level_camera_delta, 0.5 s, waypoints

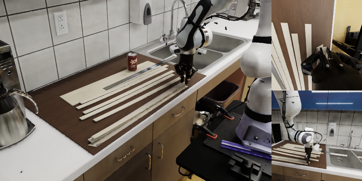R 264 663 1258, 1 100 -3, 74 -3 -67, 24. Camera 881, 0 50 87, 100 0 0

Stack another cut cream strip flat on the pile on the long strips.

R494503494502502502476
